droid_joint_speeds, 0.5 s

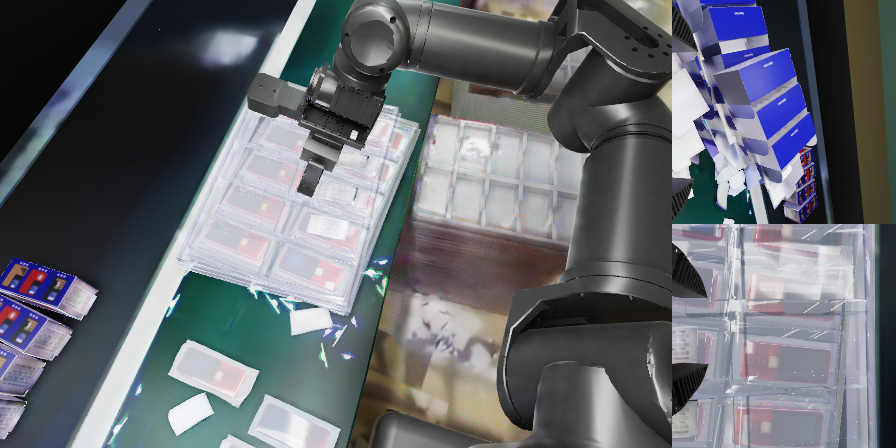R joints 58 -83 -66 -101 -111 79 -23, 350 -515 122, 25 0 -97, 0 -100 0, 54. L joints 86 35 135 -152 130 54 -2, 263 325 373, 78 -23 -58, -28 -96 1, 94. Camera 190 -130 766, 13 -43 -89, -96 -29 0

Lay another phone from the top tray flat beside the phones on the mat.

[0.25, 0.10, -0.18, 0.29, 2.03, -0.18, 2.06, 0.42, 0.00, 0.00, 0.00, 0.00, 0.00, 0.00, 0.00, 0.00]
